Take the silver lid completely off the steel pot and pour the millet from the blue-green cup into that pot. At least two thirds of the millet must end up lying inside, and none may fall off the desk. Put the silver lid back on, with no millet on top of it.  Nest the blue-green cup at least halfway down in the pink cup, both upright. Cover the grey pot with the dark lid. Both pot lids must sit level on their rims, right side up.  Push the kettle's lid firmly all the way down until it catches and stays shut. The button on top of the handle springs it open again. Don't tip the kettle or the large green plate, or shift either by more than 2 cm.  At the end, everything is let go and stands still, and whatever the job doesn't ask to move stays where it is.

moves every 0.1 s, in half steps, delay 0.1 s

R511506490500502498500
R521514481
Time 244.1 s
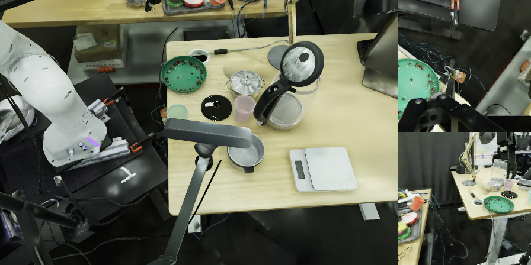C563 R451642435465594495434479572089e396548354

R543526463499508494500
R561536446497510492500
R571544435497512492500
R572546430497510492500
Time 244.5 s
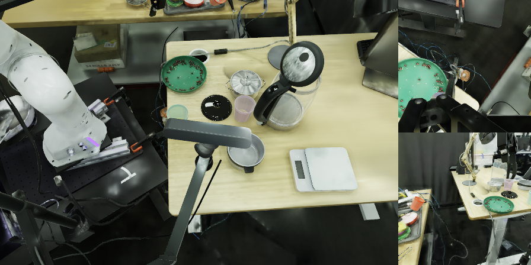C563 R456645431466594496436480575089e396548354

R572546430499510490500
R573546432499510490500
R556536445499506492500
R554536445499506492500
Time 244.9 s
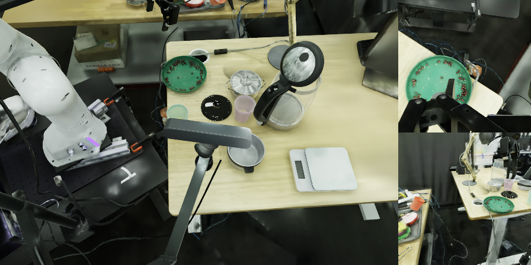C563 R466651422469595497441484579089e398548354

R558536443499506490500
R565540438497508490500
R554534445497506492500
R556536443497506492500
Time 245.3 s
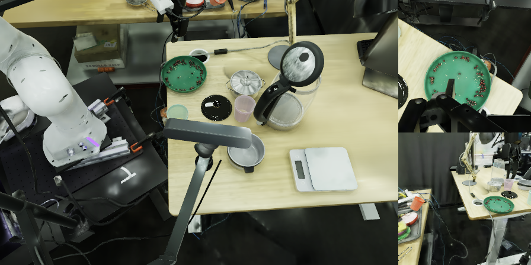C563 R474656415473596497444487582089e400548354

R560538442499506492500
R567542435499508490500
R554536443499506492500
R556536441497506492500
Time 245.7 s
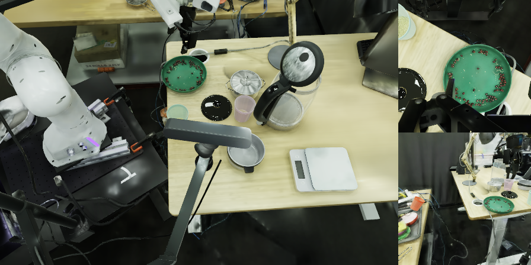C563 R483661408476597498448489585089e403548355

R558538441497506492500
R565542436497506490500
R554536445497506492500
R554538443497506492500
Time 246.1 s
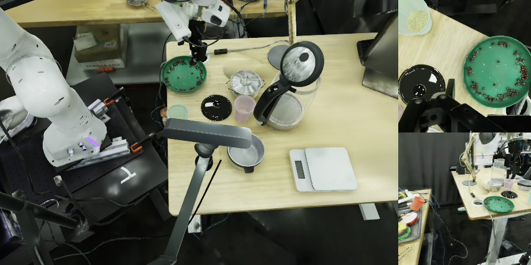C563 R491666400479598498452492588089e407548356

R558538441497506492500
R565540436497506492500
R554534443497506494500
R556534443497506492500
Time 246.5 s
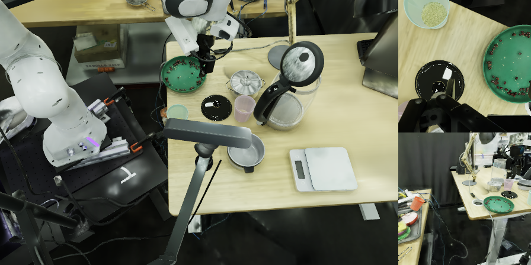C563 R499672392483598498457494590089e411549358

R559532447497506492500
R559530449497504492500
R555526451497504494500
R548522458497502494500
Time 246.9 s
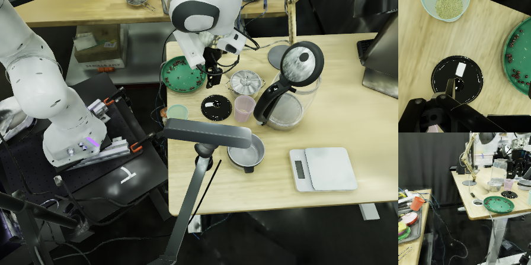C563 R505677386486599498461496592089e416550359

R543516463
R536512470497500496500
R532510473
R529508475497500496500
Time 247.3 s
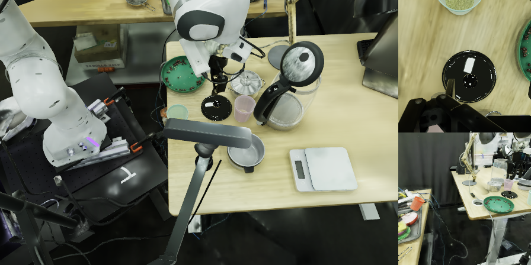C563 R510679382487599498463497593089e419551360

R527508476
R527508476
R527508476497500496500
R523506478
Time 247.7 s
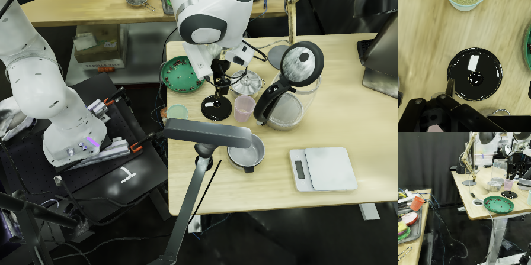C563 R512681380488599498465498593089e421551360

R520504483
R514500486
R512498488
R512498488
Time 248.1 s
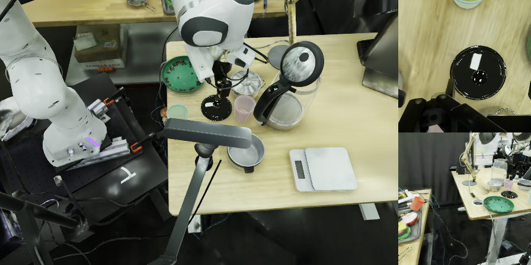C563 R513681379489599498465498594089e422552360

R512498488
R510500488
R507500493
R504502497
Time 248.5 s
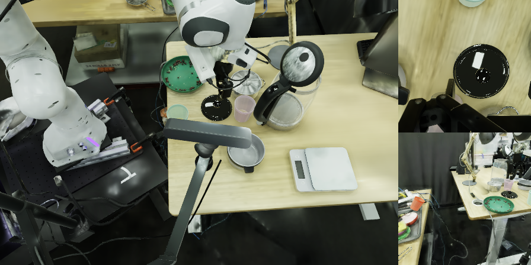C563 R514681377489599497465499594089e422552360

hold
hold
hold
hold
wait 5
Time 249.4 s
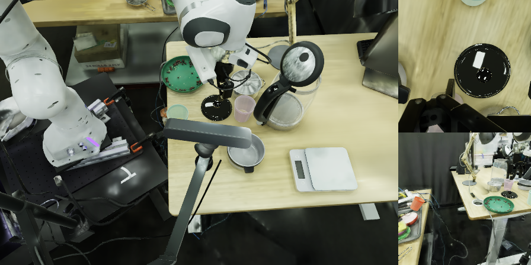C563 R515681377489599497464499593089e423552361

R502512500500498500494
R505524503500496500494
R507554507502494498479
R510578511502490498484
R508582511502492498486
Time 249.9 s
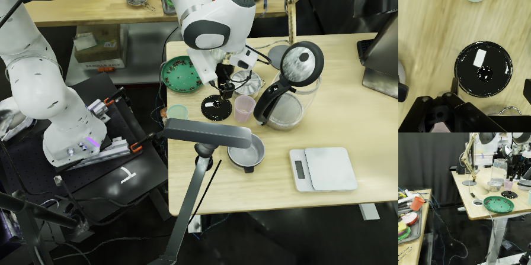C563 R516685378491600496462500592075e425553362

R506592513504492499482
R506594515506492499486
R502574514506494499490
R500560510
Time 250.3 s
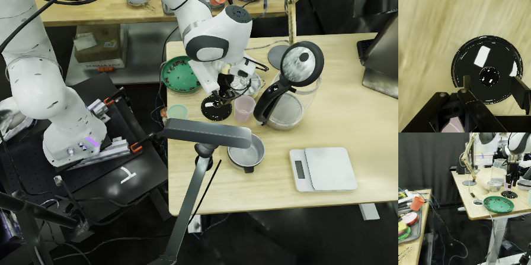C563 R518698379492600495457501590053e433557366

R499548508
R499534508
R499526506
R499514506504502499494
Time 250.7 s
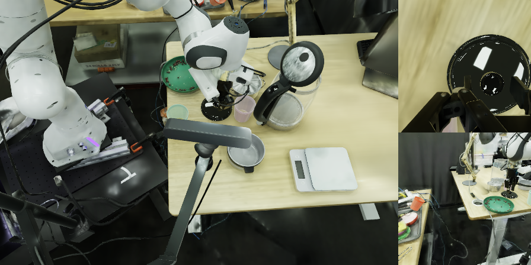C563 R518705380493600495455501589053e438560368

R499506506504502499494
R499502506504502499491
R499500504
R497500505504502501491
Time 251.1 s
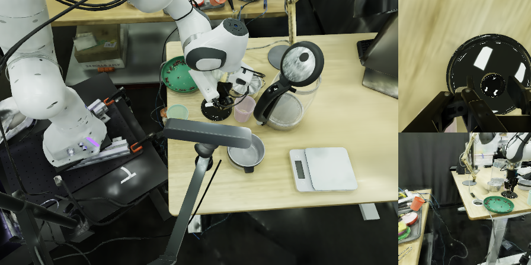C563 R518706380493600496455501589044e439560368

R497500505
R498500502502500500493
hold
R498500500500500500464
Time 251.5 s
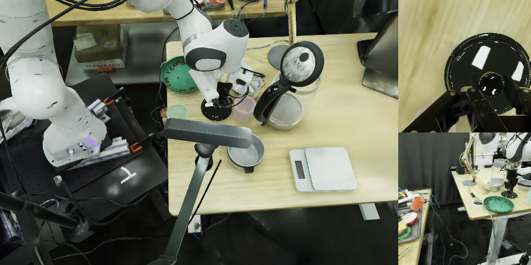C563 R518706380493600497456499590035e439560368

R498500500500500500467
R498500500500500500470
R498500500500500500471
R491490495500500500471
R487478492500500500471
R471444480
R455412470
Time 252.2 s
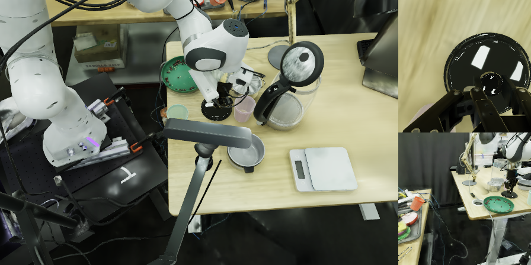C563 R518706380493600497456499590030e437559368

R447392445500494502490
R446384425498486500490
R462408407498476500490
R476434396498470500490
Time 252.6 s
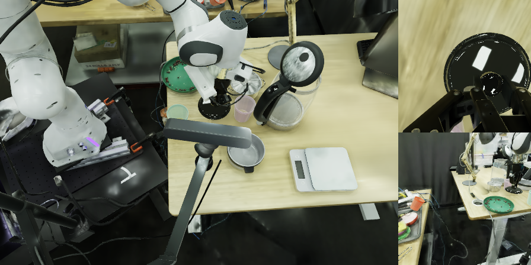C563 R515694374494600498453499588030e429554363

R488458397496468503490
R505474400496466503490
R520482404494466503490
R531482408494466503490
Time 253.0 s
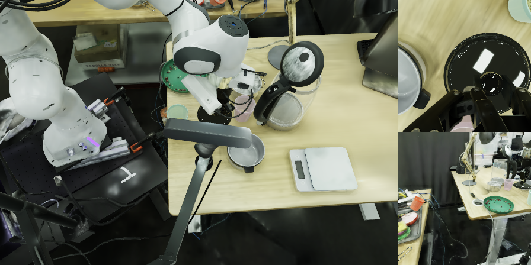C563 R515688360495600498440498580030e423552357

R547484412494468503490
R560488414494468503490
R566494417494470503490
R573500422495470505490
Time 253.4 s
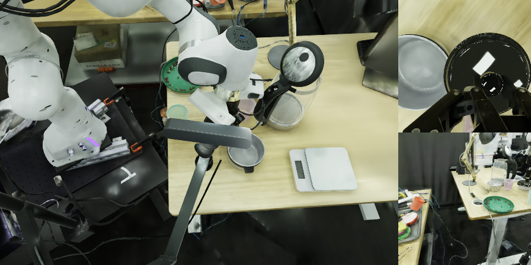C563 R521686348497600497428499569030e426553355

R576504430495472505490
R576506438497476505490
R560506455497482505490
R553506462497486507490
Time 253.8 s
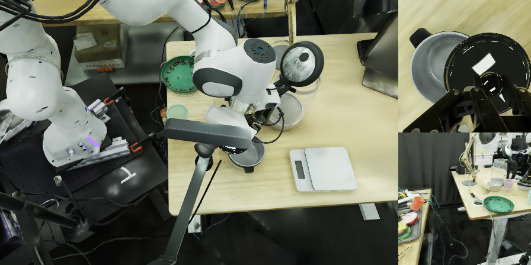C563 R531686338497600495419501559030e433556355

R546506469499488506490
R543504473499490504490
R537504476499492504490
R529504479499492504490
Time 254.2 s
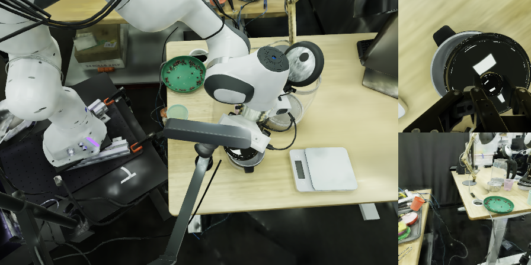C563 R537688334497600494415501553030e439559356

R520502487499494504490
R515506492
R511508494
R512512496
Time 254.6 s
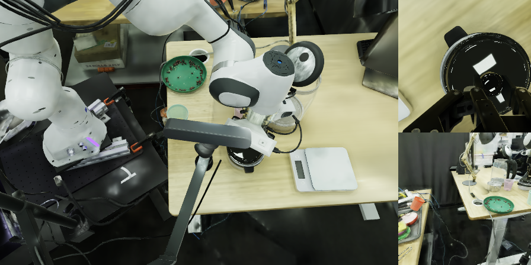C563 R539689332497600494414501551030e441560356

R510508497
R510508497
R510508499
R510506499
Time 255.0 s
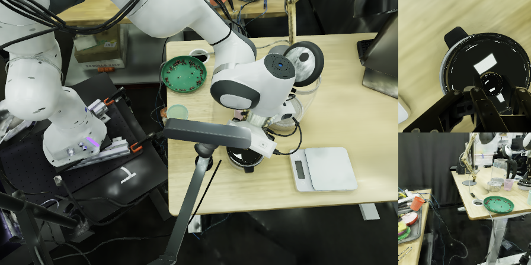C563 R540691331496600494414500550030e443561356

R510502499
R512500498
R512498498
R510498499
R510498499
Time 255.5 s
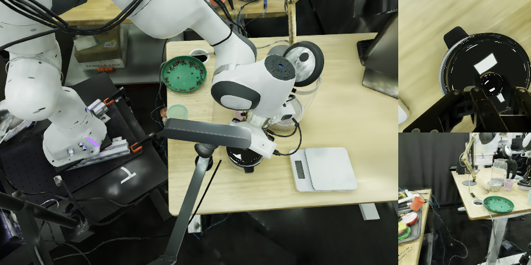C563 R540691331496600494414500550030e443561356

R508498499
R504500499
hold
hold
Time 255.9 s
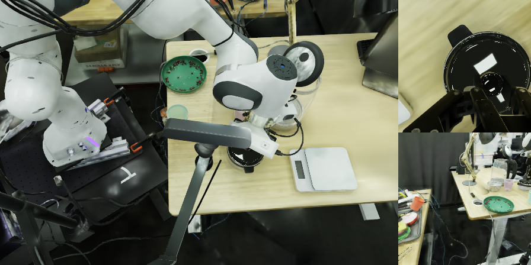C563 R541691331496600493414500550030e444562356

hold
hold
hold
hold
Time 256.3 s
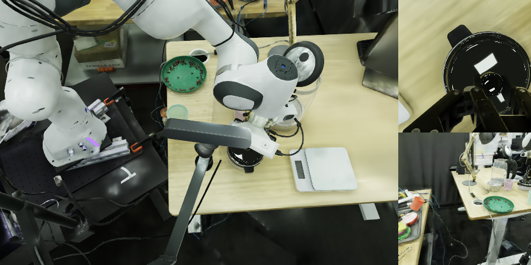C563 R541691331496600494414500550030e444562356

hold
hold
R500498500500500500522
R500498500500500500522
R500480500500500500521
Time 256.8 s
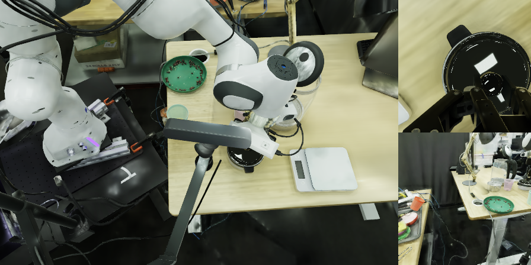C563 R541691331495600494414499550034e444562356

R502462500500498500513
R517424516501490492494
R531394530499482482489
R541370546500476474480
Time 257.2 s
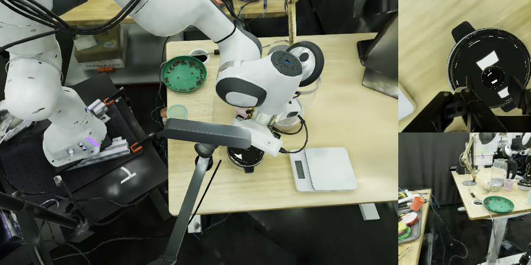C563 R543686332498600494413501549044e442561356

R543358558498470472488
R544358564496468470478
R545362568495468468487
R543368570495468468479
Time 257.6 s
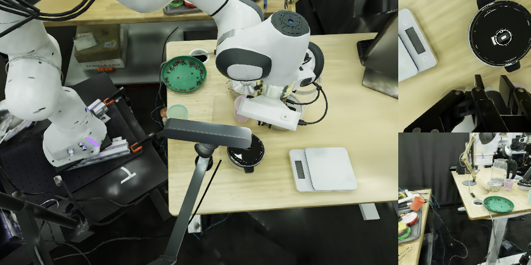C563 R552666341512599496408513537024e433556355

R543372570495468466487
R541374573495468468485
R542376575493470469491
R540380577493470469494
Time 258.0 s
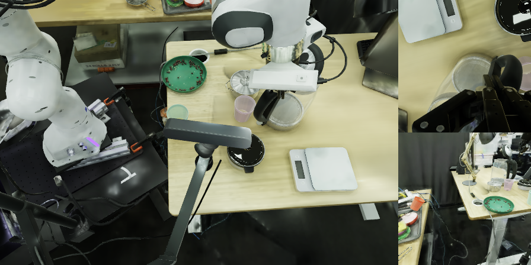C563 R560646353528596499406527523004e425552355

R540384579494472471500
R543412572494476475500
R548438564495480479500
R556482550496488486500
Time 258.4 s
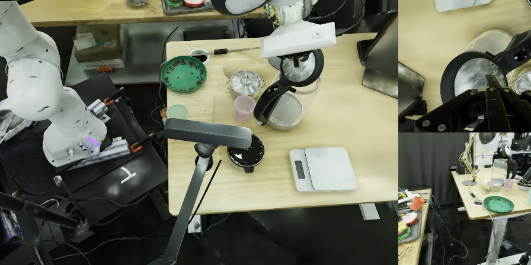C563 R566628365540592503409540510001e422551356

R563516543497494490500
R573546540497496494500
R579562541
R579570541
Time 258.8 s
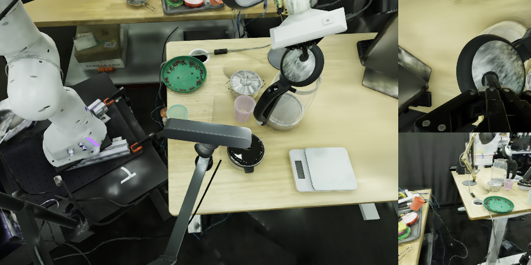C563 R572629370543590504410543506001e426553358

R572568538
R559554532
R546548525
R536542523
